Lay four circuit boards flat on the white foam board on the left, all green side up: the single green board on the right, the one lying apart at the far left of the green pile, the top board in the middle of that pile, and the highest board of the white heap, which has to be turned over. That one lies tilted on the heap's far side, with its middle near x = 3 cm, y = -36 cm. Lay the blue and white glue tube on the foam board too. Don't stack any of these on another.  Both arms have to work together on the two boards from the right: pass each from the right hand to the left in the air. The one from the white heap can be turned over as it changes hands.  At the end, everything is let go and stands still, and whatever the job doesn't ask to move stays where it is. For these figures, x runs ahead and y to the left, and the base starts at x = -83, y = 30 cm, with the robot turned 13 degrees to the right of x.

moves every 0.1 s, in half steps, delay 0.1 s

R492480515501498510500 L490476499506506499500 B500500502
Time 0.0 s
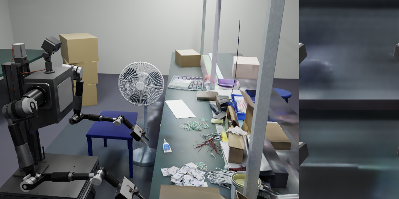C520 R491780586573568494491501400082e348741595 L497792790571570492490498400082e355743812 E500532

R489452529498496518500 L478456501514512498500
R489428542499496524500 L470436499520518498492
R486420550499496530500 L464428498524522497492
R488412552499496530500 L466422500524522495492
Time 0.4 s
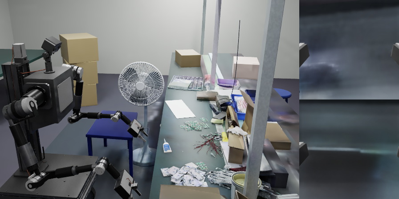C520 R486775591562579495492500400082e353740596 L493782789572569492483507402078e353743815 E500532

R486414552499494530500 L464424498524522497494
R488412554499494530500 L463418496524524497492
R488410556499494530500 L468420498528522495493
R498436534500496514500 L478448501516514498500
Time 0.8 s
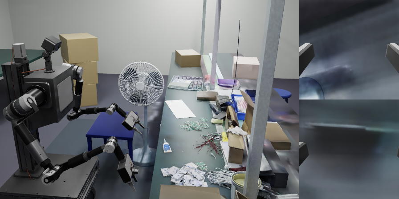C520 R479757604536593498496499400082e374731600 L485762788574567493467527410067e355737828 E500532

R502438532499496512500 L475444497515520504494e856112868
R487426546498494522500e563434523 L482430498523522503494e876096834
R504438534499494510500 L457460569533516508500e783126751
R503444530499494508500 L463478625540510518500e663196645
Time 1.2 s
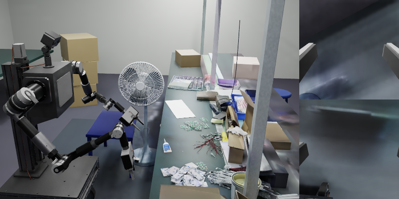C520 R477745613523597500500500400082e384718604 L483748773573566483454529416061e382708861 E500532

R500462520499496506500 L482476595530506515500e557330556
R503448528499494506500 L505450524515510512500
R500462518499496506500 L499462506509510509500
R505454524498496504500 L508450503510510513500
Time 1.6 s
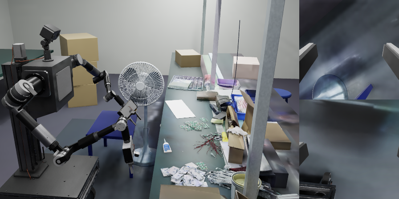C520 R476738617516599500502500400082e387707607 L479742786564576491445538426061e402670876 E500532

R500444532499494508500 L512444501515514524500
R508434533499492508500 L526428497513516527500e542452479
R511434529499492506500 L528428497513516527500e541476475
R513436529499492506500 L528434495513516527500
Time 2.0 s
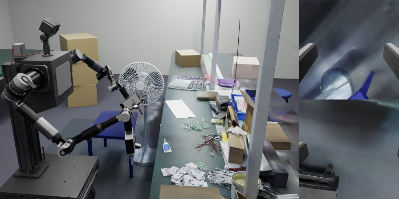C520 R475728623508600501506500400082e392696610 L480731785548587492430533437061e409660873 E500532

R515436526499492506500 L529432493513516525500
R522438518498494504500 L537432492511516525500e555490452
R527442509498494502500 L541434491509518525500e552504440
R529444505500494502500 L547438485507520525500
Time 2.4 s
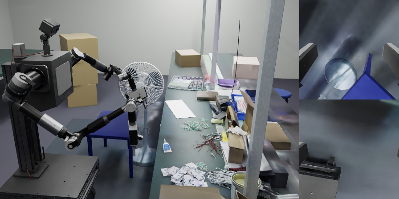C520 R478717628502600501510501401082e401688612 L485718784529596496416523450061e421655864 E500532

R528444503500496502500 L553440486507520525500
R528446501498496502500 L557442486505520526500e562480421
R530450499 L559446485505520526500e559484413
R526460499500496500500 L545460485502516520500
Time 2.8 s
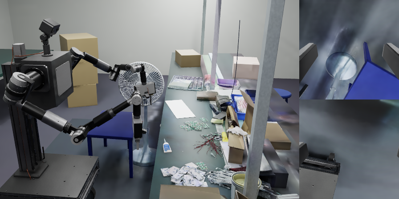C520 R482708628499600501513501401082e408679613 L495707781509600499406508466061e433652850 E500532

R520468500 L535468490502510514500
R512478499 L518484498501504508500
R508488499 L506492501e501506490
R506492499 L501498506e498510498
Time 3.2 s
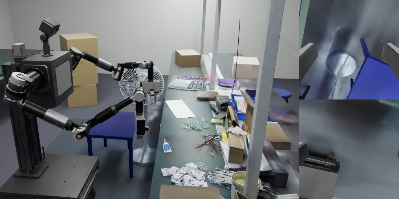C520 R485704628498600501514501401082e412675613 L501702778501600501404501472061e440647840 E500532

R504492500
R504492500 L500500504
R506492499 L501500506
R504494500 L500500504
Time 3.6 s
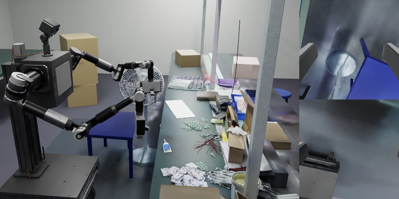C520 R485704628498600501514501401082e412675613 L501702779501600500404501472061e440649839 E500532

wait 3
B504498501
B509496501
B513493502
B516492503
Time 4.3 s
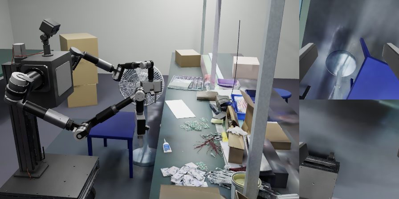C520 R486703628498600501514501401082e413675613 L502702778500600500404500472061e441649839 E500532

B517491503
B517491503
B518491503
B518491503
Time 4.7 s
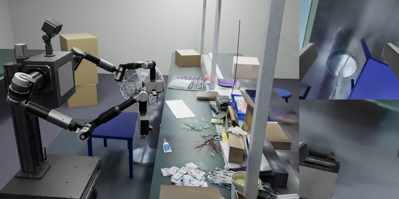C520 R490703626498600501515501401082e417675611 L506702777500600500404500472061e444649837 E500532

B518491503
B517491503
B517491503
B517491503
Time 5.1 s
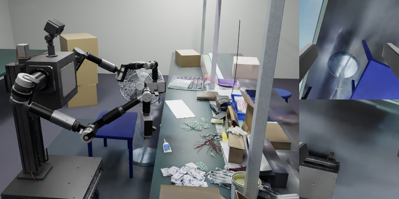C520 R495703624498600501515501401082e422675608 L510702775500600500404500471061e448649835 E500532

B517491503
B517491503
B517491503
B517491503
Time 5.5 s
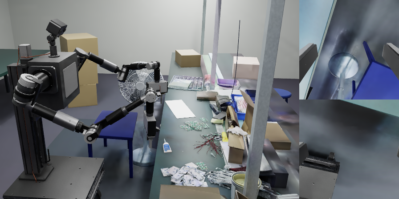C520 R499703623498600501516501401082e426675607 L513702774500600500404500471061e451649833 E500532

B518491503
B518491503
B518491503
B517490503
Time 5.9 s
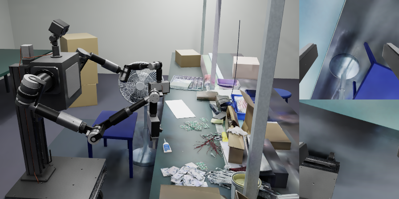C520 R504703621498600501516501401082e431675604 L517702772500600500404500470061e454649831 E500532

B517490503
B517491503
B517491503
B517491503
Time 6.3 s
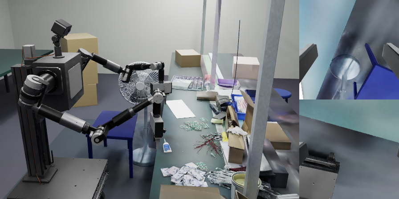C520 R509703619498600501517501401082e436675602 L521702770500600500405500470061e458649829 E500532

B517491503
B517491503
B518491503
B518491503
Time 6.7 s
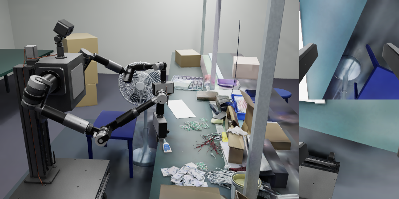C520 R513703617498600501518501402082e441675600 L525702769500600500405500469061e461649827 E500532

B518491503
B517491503
B517491503
B517491503
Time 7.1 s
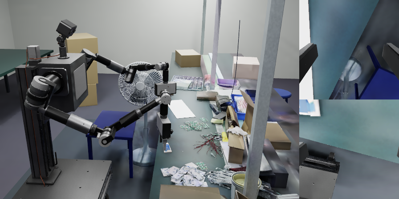C520 R517703616498600501518501402082e445675598 L528702767500600500405500469061e465649825 E500532

B517491503
B517491503
B517491503
B517491503
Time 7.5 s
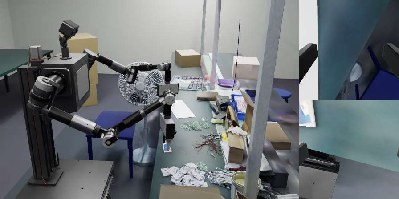C520 R522703614498600501519501402082e450675596 L532702765500600500405500468061e468649823 E500532

B518491503
B518491503
B518491503
B517490503
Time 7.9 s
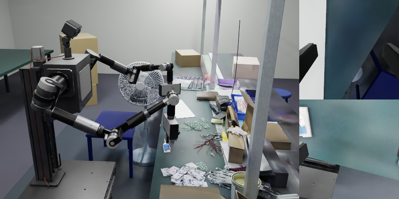C520 R527703613498600501519501402082e454675594 L536702764500600500405500468061e472649821 E500532

B517490503
B517490503
B517491503
B517491503
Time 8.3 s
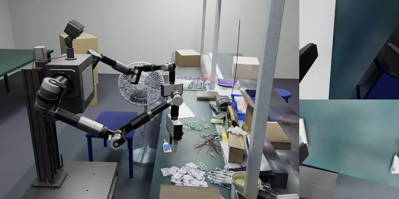C520 R531703611498600501520501402082e459675592 L539702762500600500405500467061e475649819 E500532

B517491503
B517491503
B518491503
B518491503
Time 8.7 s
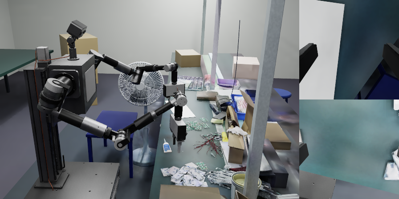C520 R536703609498600501520501402082e464675590 L543702761500600500406500467061e478649817 E500532

B518491503
B517491503
B517491503
B517491503
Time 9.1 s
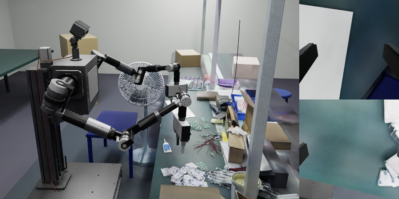C520 R541703608498600501521501402082e469675588 L547702759500600500406500466061e482649816 E500532

B517491503
B517491503
B517491503
B517491503
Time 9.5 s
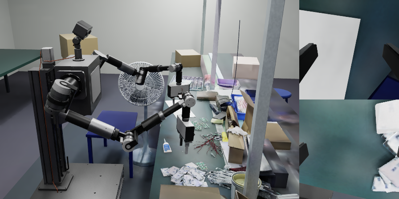C520 R546703606498600501521501402082e474675586 L551702758500600500406500466061e486649814 E500532

B517491503
B518491503
B518491503
B518491503
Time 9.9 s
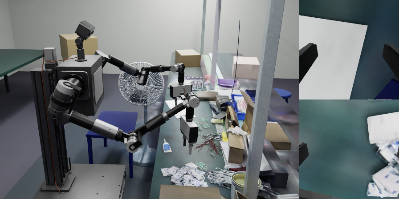C520 R550703605498600501522501402082e479675584 L555702756500600500406500465061e490649812 E500532

B517491503
B517491503
B517491503
B517491503
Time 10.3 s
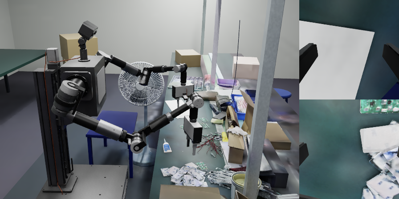C520 R555703603498600501522501403082e484675582 L559702755500600500406500465061e493649810 E500532

B517491503
B517490503
B517490503
B517490503
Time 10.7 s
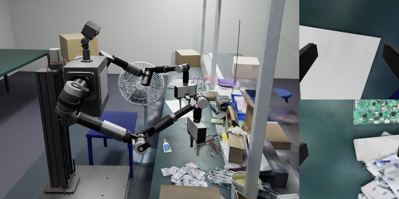C520 R559703602498600501523501403082e488675581 L563702754500600500407500464061e496649808 E500532

B518491503
B518491503
B518491503
B517491503
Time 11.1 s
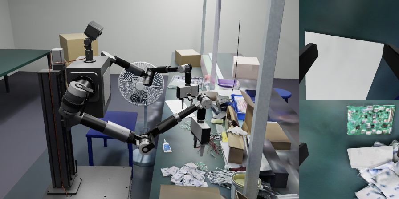C520 R565703600498600501523501403082e493675579 L567702752500600500407500464061e500649806 E500532

B517491503
B517491503
B517491503
B517491503
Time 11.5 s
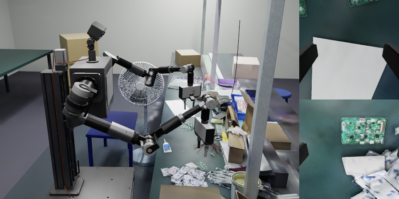C520 R569703599498600501524501403082e498675577 L570702751500600500407500463061e504649805 E500532

B513493502
B508495502
B504497501
hold
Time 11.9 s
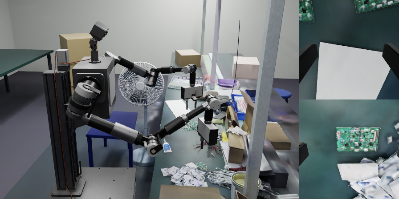C520 R573703598498600501524501403082e502675576 L574702750500600500407500463061e507649803 E500532

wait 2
L510500500e502500496
L534504496498500498500e512500478
L562510491498498496500e522500458
L576516489e529498440
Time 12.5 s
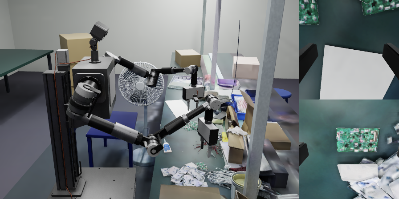C520 R573703598498600501524501403082e502675576 L578704750501600500407500462061e508649800 E500532

L578520487e531496428
L570524485e529494424
L552526484500500502500e525492430
L534522486e519492442
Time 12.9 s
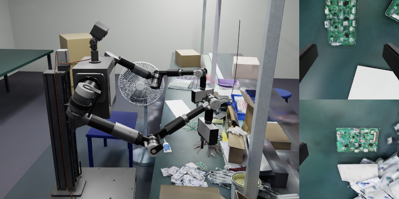C520 R573703598498600501524501403082e502675576 L594709748501600500408501462061e514649787 E500532

L520514490500500502500e512492462
L508504496e506494482
L502498498
hold
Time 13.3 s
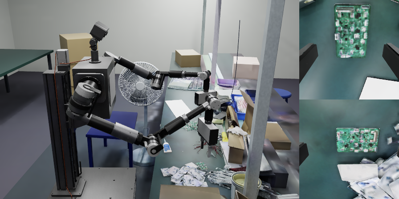C520 R573703598498600501524501403082e502675576 L598711747500600500408500462061e516648780 E500532

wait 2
R500510498 L500506498
R500522496 L500512496
R498526494 L498514498
R498524496 L498516498
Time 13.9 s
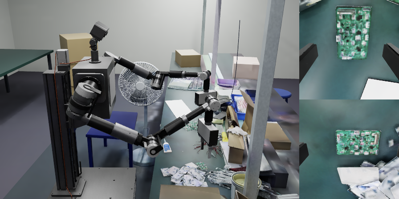C520 R573705598499600501525501403082e501676575 L598712746501600500408501462061e516648780 E500532

R498524496 L500516498
R498526496 L500516498
R498526494498498500500 L500514496e500512484
R498526494 L498516496e498512484
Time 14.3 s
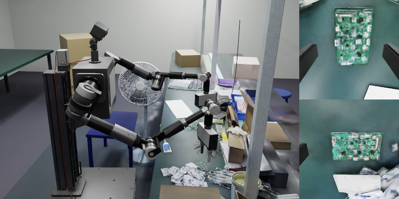C520 R573711597499600501525501403082e499678575 L599715746501600500408501462061e516650779 E500532

R498526496e488512508 L498516494
R500524496e488512510 L498516498500500502500
R498524498 L500514500
R498524496 L500514500
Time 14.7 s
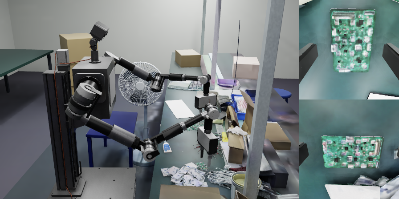C520 R573715596499600500525500403082e498681575 L598718745500600500408500462061e515652777 E500532

R498526498 L500512500
R498524500 L500512500
R500520500 L500510500
R500514500 L498508500
